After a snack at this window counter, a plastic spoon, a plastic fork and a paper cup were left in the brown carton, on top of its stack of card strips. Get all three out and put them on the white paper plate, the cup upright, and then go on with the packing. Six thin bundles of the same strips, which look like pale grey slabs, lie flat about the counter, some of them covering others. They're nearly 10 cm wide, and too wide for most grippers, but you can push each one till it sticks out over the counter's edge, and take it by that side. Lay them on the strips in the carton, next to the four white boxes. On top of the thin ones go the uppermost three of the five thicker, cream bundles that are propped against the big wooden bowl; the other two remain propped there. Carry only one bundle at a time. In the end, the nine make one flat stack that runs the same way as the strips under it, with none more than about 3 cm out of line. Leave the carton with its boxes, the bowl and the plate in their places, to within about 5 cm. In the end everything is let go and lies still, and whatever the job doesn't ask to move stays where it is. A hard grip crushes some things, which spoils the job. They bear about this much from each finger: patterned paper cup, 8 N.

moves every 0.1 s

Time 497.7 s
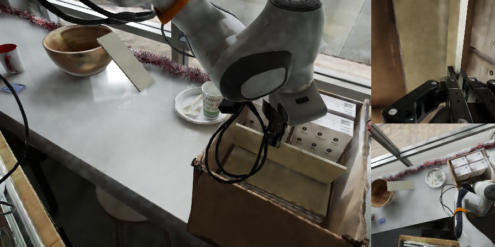C543 R562610357522596515549476584008e449492317

R508511504
R508510504
R508510504
R507509504
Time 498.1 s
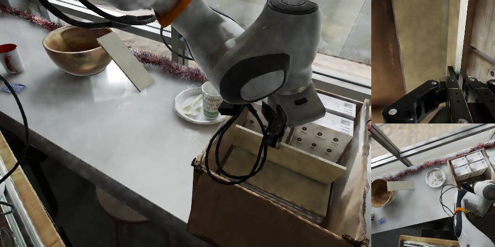C543 R563611357523596514548476584008e450493318

R506506503
R506502502
R505500500
R503500499
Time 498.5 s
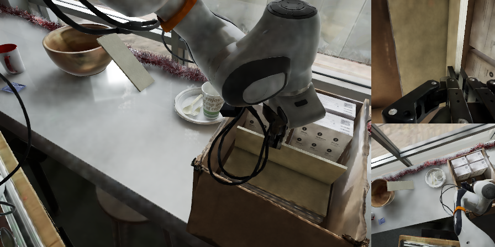C543 R564612358524596514548476584008e451495318

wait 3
R498499500
R498500500
R498499500
R498499500
R498500500
R498500500
R497500498
R496500497
R496500497
R496500497
R496500497
R496500497
R496500497
R496500497
R496500497
R496500497
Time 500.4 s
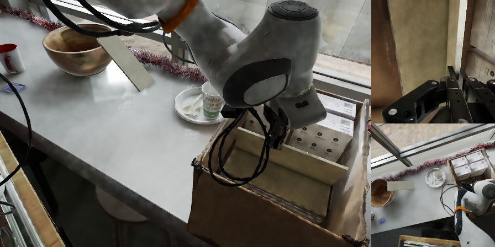C543 R564613358524596514548476584008e451495318

R497499498
R498499499
R499498500
R499498501
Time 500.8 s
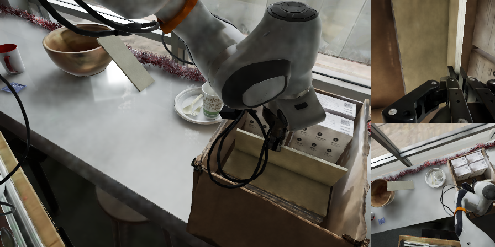C543 R564613357523596514549476584008e451494317

R500498502
R501498503
R501498503
R502498502
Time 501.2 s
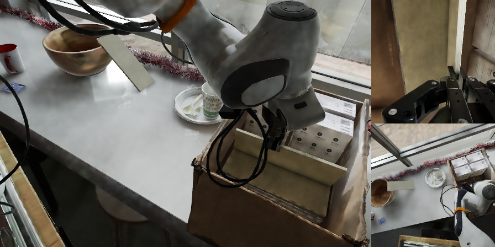C543 R563613357523596514548476584008e451494317

R502499501
hold
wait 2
R501502499500500500532
R500504498501500500532
